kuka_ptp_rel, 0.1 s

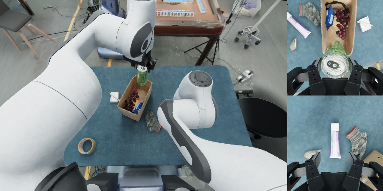R joints 0 -9 7 -142 2 133 120, 453 -191 203, 0 0 -100, -36 93 0, 58. L joints -20 23 -3 -81 1 104 133, 629 -10 327, 0 0 -100, 36 93 0, 54. Camera 243 -27 862, 40 1 -91, 3 -100 0

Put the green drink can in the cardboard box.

L: PTP_REL {A1 -0.04, A2 1.03, A3 0.02, A4 -0.68, A5 0.05, A6 1.59, A7 -0.04}
L: GRIP(13.9)
